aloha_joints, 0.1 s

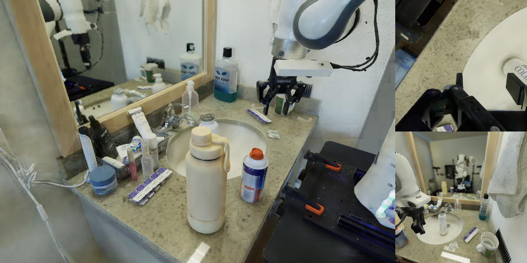R joints -5 -26 -4 -169 -4 147 42, 328 -47 174, 4 0 -100, 76 65 4, 57. Camera 112 617 495, 53 -68 -51, -79 -61 -1
[-0.087, -0.450, -0.074, -2.956, -0.065, 2.561, 0.734, 0.65]

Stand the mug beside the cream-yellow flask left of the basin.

[-0.244, -0.333, -0.158, -2.890, -0.136, 2.654, 0.713, 0.57]
